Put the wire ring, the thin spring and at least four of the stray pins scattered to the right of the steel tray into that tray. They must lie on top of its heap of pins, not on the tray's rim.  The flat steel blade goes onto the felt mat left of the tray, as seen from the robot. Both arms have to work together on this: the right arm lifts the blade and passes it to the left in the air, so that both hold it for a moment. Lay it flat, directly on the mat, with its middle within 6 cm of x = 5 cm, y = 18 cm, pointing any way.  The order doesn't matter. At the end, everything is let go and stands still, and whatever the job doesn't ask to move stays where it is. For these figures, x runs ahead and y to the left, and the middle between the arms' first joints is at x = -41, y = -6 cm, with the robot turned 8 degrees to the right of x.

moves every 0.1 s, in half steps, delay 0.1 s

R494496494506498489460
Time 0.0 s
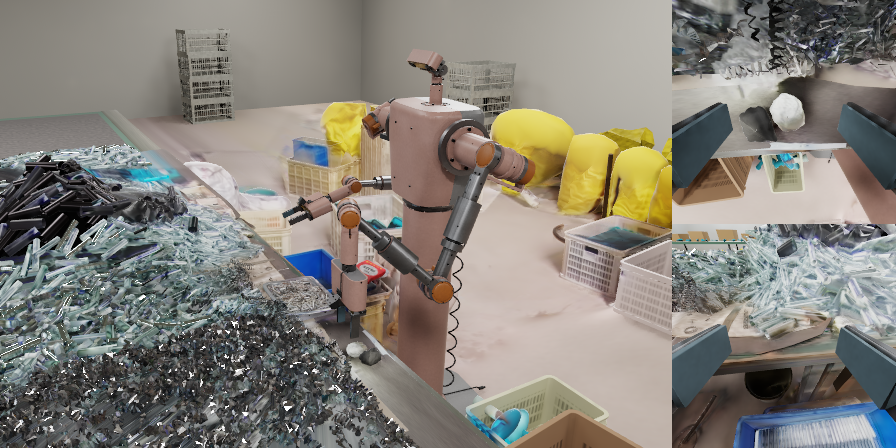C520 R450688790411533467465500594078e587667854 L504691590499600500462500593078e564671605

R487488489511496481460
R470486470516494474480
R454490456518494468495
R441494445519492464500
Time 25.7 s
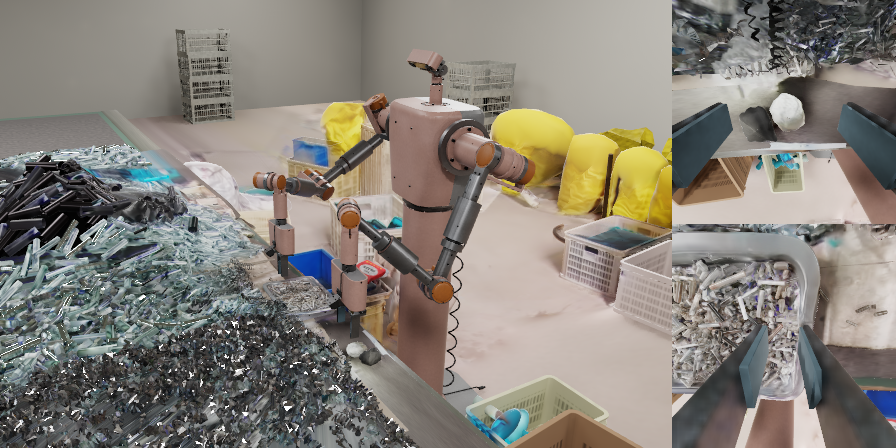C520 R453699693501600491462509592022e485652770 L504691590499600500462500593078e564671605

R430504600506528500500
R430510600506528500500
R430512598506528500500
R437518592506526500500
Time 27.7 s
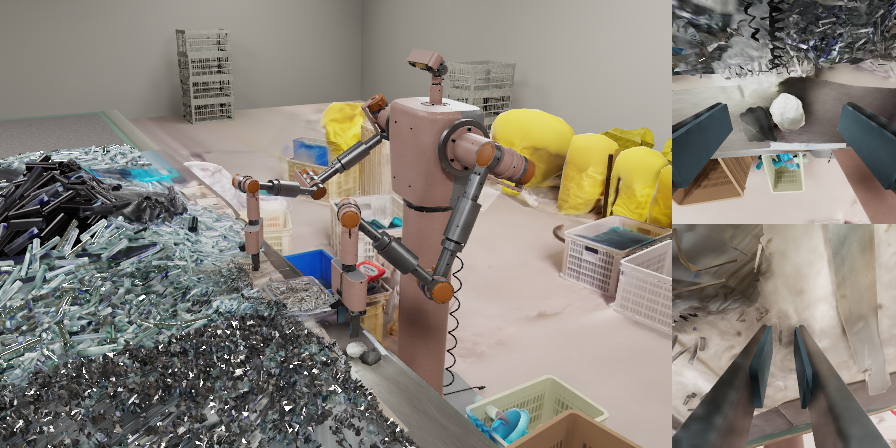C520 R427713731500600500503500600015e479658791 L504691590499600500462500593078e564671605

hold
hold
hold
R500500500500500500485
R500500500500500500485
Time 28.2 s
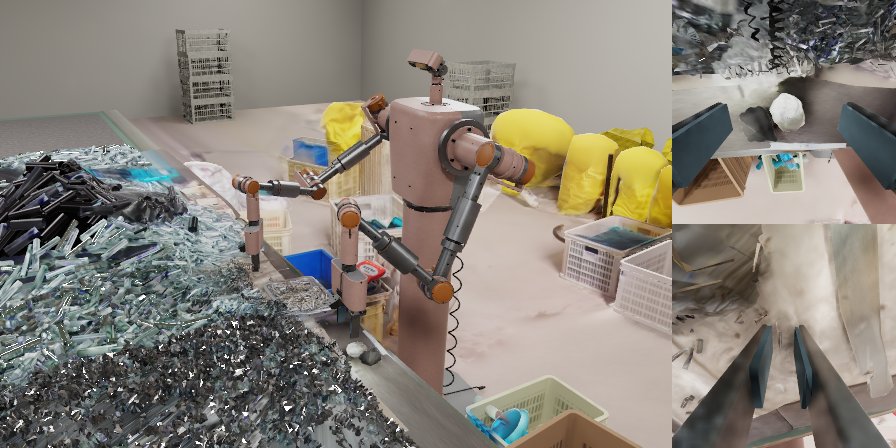C520 R427713731500600500503500600008e479659791 L504691590499600500462500593078e564671605

hold
hold
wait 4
R501482498
R503464497
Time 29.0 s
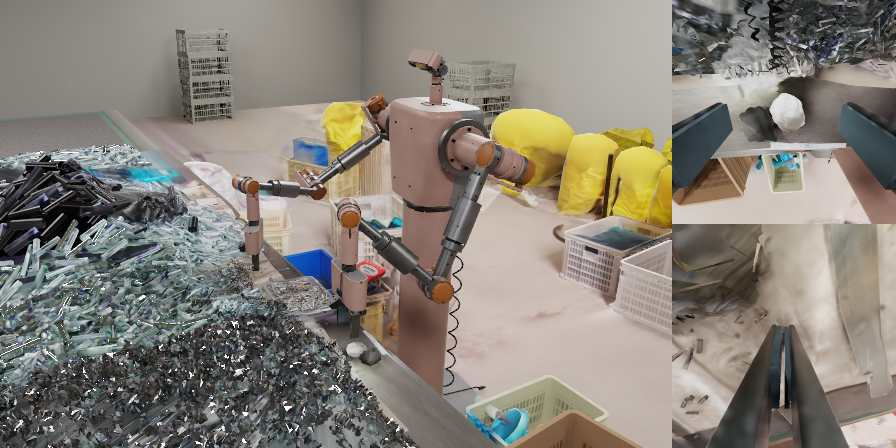C520 R427713731500600500503500600002e479658791 L504691590499600500462500593078e564671605

R519450466496496501499
R533442438494492500499
R549452411494490500499
R556466399494490500499
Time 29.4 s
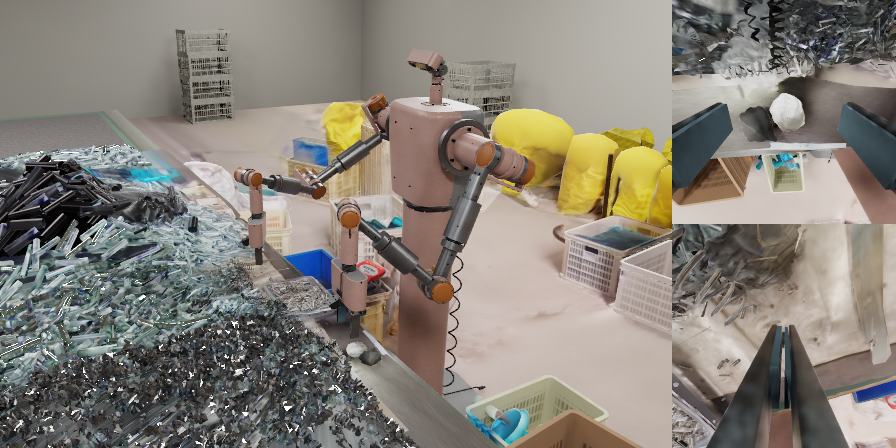C520 R432704723500600498500502600002e479656786 L504691590499600500462500593078e564671605

R560480394494488500499
R561486395494488500499
R562494393494488500499
R563500391492488499499
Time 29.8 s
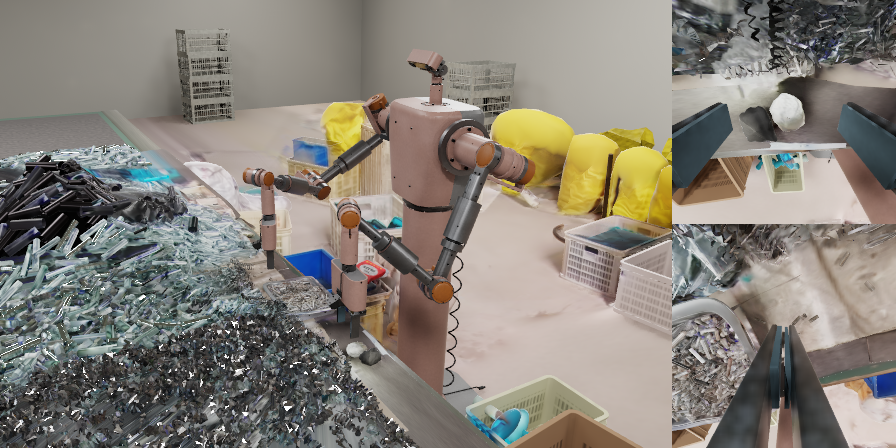C520 R445700701501600493491507599002e484652773 L504691590499600500462500593078e564671605

R557508401494490498499
R553514411494490498499
R538516437496492499499
R525518460498494499499
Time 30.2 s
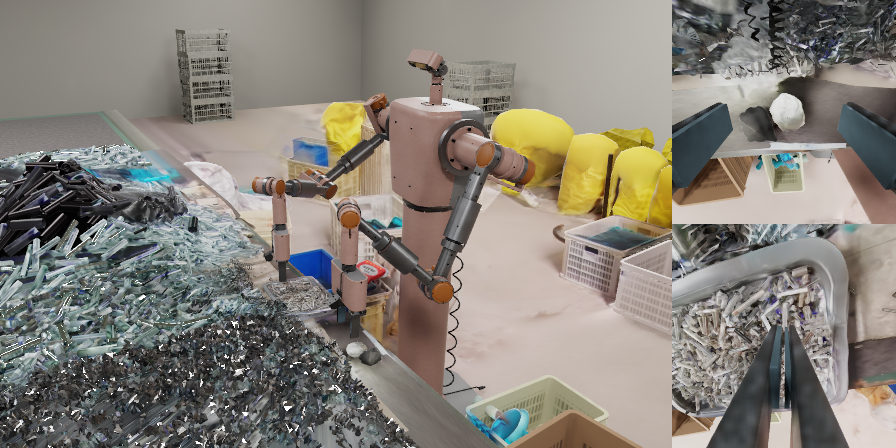C520 R456702682503599488484512598002e489648762 L504691590499600500462500593078e564671605

R509516480
R503514492
R501508496
hold
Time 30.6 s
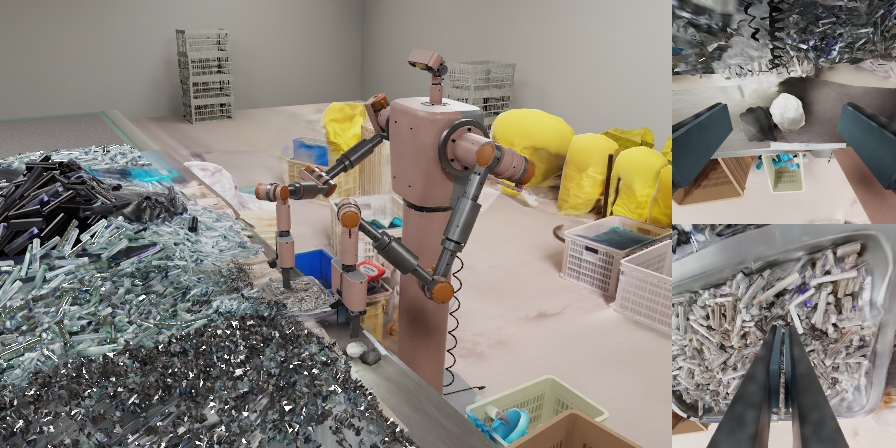C520 R458705678503599488482512598002e488646761 L504691590499600500462500593078e564671605

hold
hold
R498486506500496500521
R495472509499490502521
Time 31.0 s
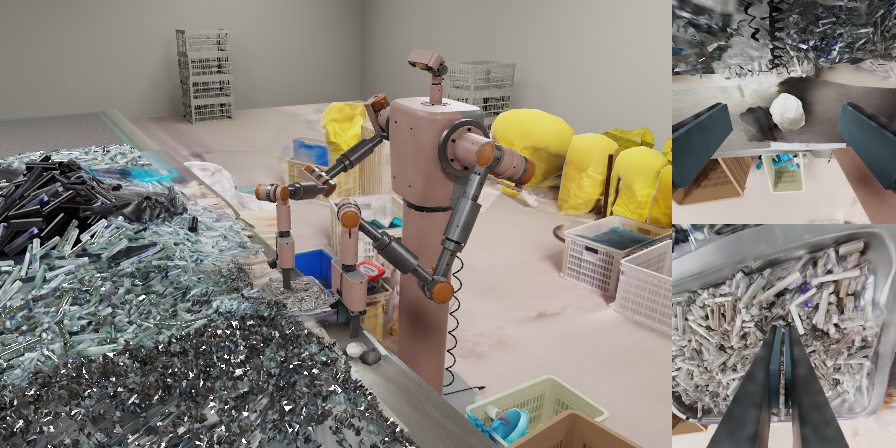C520 R458705678503599488481512598008e488646761 L504691590499600500462500593078e564671605

R478472539503474503508
R465478568505462504500
R450488592505452504500
R442496609505446504500
